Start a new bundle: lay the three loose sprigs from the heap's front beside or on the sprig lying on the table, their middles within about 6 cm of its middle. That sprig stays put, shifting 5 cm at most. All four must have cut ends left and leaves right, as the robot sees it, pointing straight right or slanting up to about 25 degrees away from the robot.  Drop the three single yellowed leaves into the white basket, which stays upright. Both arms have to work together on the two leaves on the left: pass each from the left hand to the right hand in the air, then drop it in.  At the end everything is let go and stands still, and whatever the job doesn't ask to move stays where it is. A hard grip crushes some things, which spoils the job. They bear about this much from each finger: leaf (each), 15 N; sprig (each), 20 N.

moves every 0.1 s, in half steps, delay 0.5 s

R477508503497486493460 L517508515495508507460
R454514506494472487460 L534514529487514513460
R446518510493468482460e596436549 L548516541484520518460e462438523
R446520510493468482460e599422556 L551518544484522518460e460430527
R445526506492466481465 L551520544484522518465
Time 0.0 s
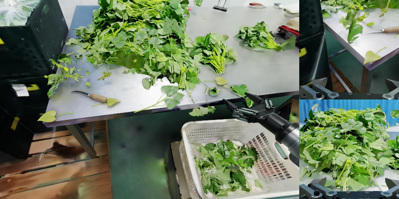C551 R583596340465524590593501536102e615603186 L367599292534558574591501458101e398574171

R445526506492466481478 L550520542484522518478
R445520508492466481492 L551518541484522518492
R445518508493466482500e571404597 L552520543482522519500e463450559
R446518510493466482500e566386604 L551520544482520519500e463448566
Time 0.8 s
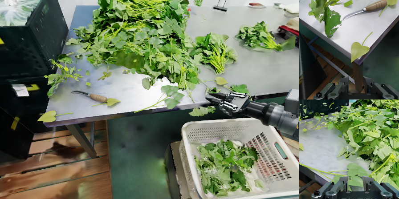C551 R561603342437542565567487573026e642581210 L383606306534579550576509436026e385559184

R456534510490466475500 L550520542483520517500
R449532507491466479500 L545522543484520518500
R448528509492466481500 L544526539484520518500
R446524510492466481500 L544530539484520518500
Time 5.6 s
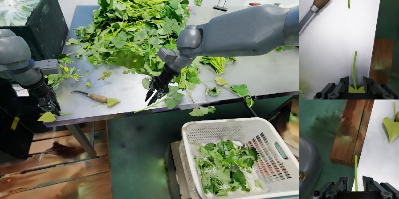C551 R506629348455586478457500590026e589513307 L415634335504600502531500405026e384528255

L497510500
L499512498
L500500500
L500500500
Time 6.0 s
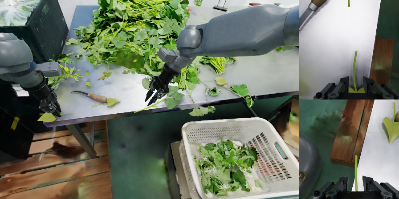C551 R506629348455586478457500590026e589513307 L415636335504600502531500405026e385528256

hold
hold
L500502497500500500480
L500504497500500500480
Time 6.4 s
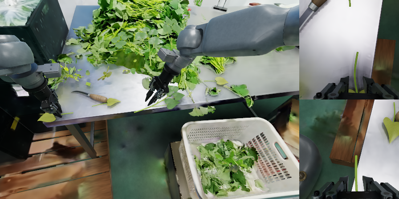C551 R506629348455586478457500590026e589513307 L415637336504600502531501405026e385526257

L502504499500500500487
hold
hold
hold
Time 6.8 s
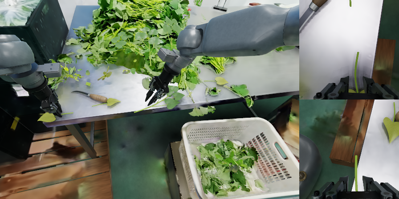C551 R506629348455586478457500590026e589513307 L415638336504600502531501405022e386526257

L500488500
L500476500
L498458501
L499450498e507464489
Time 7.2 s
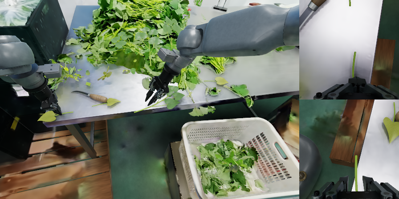C551 R506629348455586478457500590026e589513307 L415638336504600502531500405001e386526257

L498444501e508458488
L498444501
L500468500
L500490500
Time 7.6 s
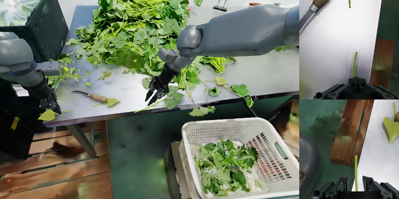C551 R506629348455586478457500590026e589513307 L415635336504600502531500405001e386524256

hold
hold
hold
R498518501
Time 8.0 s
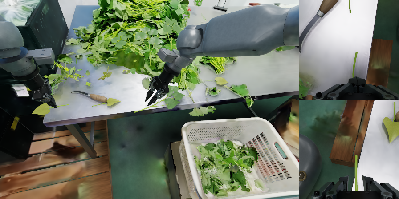C551 R506629348455586478457500590026e589513307 L415624336504600502531500405001e387519254

R497534503
R497542503
R500540503
R500532503 Le510478502
R501526502e508524507 Le512474506
R501518502501500502480e511520504
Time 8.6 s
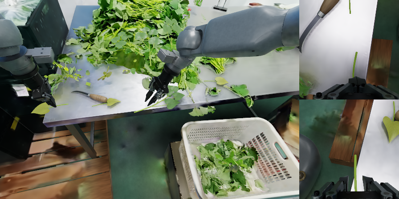C551 R506631348454586478457500590026e588514308 L415624336504600502531500405001e387518254

R500508500500502503480
R500502500498500501487
Le507484502
R498498504500506500500 Le510480502
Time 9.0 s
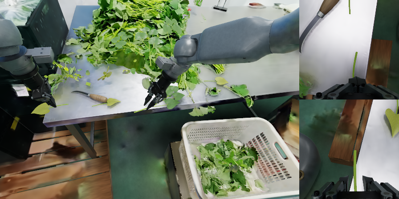C551 R505638349455586478456500590026e587518310 L415623336504600502531500405001e388517254

R495496507500512500500
R493494513500520500500
R491496520500526500500
R489496522500528500500 L521490506503496495500e513476503
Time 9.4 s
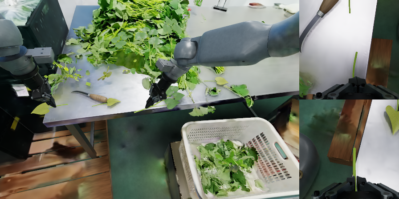C551 R506640349454586478457500590005e588521310 L415624335504600502531500405001e388515255

R489498522500530500500 L543480512507492492500e514472501
R493496516501522502500 L548476512507492492500
R498496510501514502500 L552478510505492491500
R499498506500506500521 L553476514507492489500
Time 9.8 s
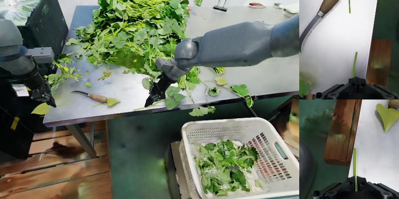C551 R504640351452586483467500594005e589520310 L415624336504600502531500405001e389513255

R498498501498502501521 L553474514507492489500e514474501
R504474502498500501515 L553474514507492489500e520466502
R513454503 L547476513507492492500
R515444506496512511500 L547480511505490491500
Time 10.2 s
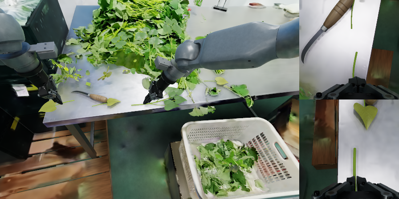C551 R503640355450586493485500599005e591520309 L423620338509599506536502407001e391510255

R513450503489522522500e568508476 L553476514505490491500e515478503
R516460500486526524500e574520474 L554476513505492491500e519470505
R509460498486526524500 L548476512507492492500
R510460497486526524500 L548478512507492492500
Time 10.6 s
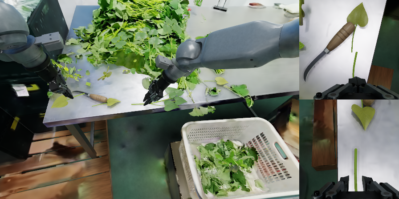C551 R504637356449586493486500599024e594519308 L434614341517598512542504409001e393507255

R510458497486526524500 L553476511507492489500e517476502
R512460498486524524500 L553476511507490489500e524468504
R510460497487524526500 L547478513507490492500
R512460498487526526511 L550478511507492492500
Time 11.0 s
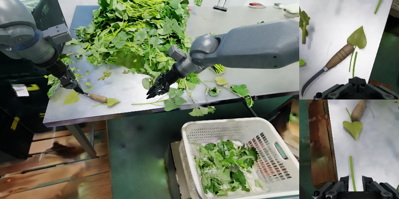C551 R506627357437577496501507600024e605519303 L445609344522596517549505413001e395503255

R512460496486526524511 L553478511505492491500e523474507
R512458496486524524508 L553478511505492491500e532464508
R512458496486524524500 L545478515507492492500
R510460497487524526500 L548478512505492491500
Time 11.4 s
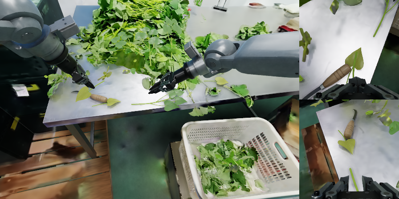C551 R508618357424565502518518597024e617522296 L456604347528593524555505417001e397500256

R509458495487524526500 L551476513505490491500e533468506
R509460495486526524500 L553476511507490492500e543456506
R507456497486526524500 L547478513508492494500
R503458495487524526500 L548480512505492491500
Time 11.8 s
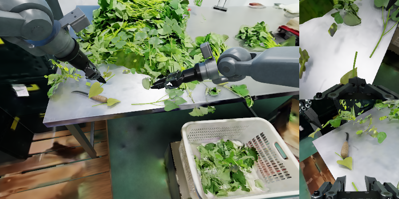C551 R510609357415551512532532589035e627526288 L467599350533589530560505421001e401496257

R502456496487524526500 L551478513505490491500e536470507
R501458494486524524500 L551478513507492492500e545462505
R498460494488522523500 L543480512505492493500
R495476494493512513500 L523490507503494495500
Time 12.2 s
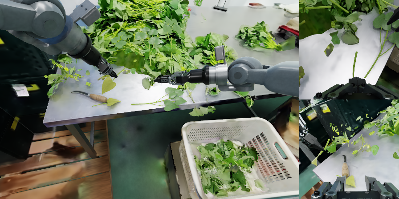C551 R512600357410537525541546579035e635530280 L478594353537585537566504425001e407490258

R495480497494512512500 L523490507505496496500
R497474503493514513500 L523490507503494495500e527480501
R493480495493512513500 L525488505502496496500e530478502
R494482499496510511500 L515492506502496499500
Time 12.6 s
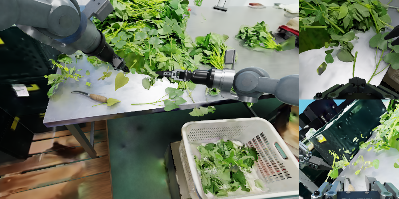C551 R513590358411524539545561566035e641533272 L489589356540581543571502429001e412486259

R497492497497506505500 L508496507
R497490500497506505500 L508496504502498499500
R496488501496508508500 L507496502
R494488499496506508500 L508496504500498497500
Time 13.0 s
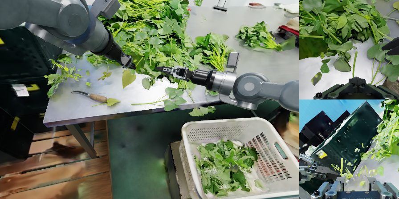C551 R512585358413517546544568558035e642535270 L495587357542578546573501432001e416484260

R496492498495506507500 L507496505
R497490503495508507500 L507498505502496499500e516488500
R496488501496508508500 L508496507e517488499
R497492500498504504500
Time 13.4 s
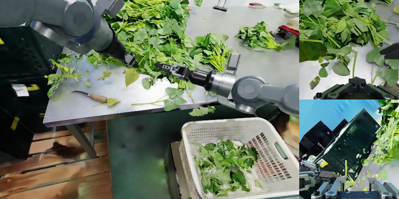C551 R511583358415514551544572554035e643535269 L497585358542577548574501433001e418483261

hold
hold
hold
hold
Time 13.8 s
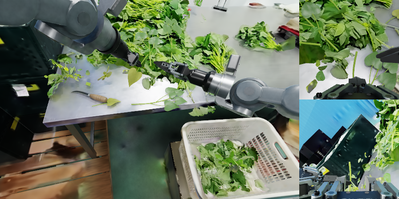C551 R510580358417511555543576549035e643536269 L499584358543576549575501434001e419482261

hold
hold
hold
hold
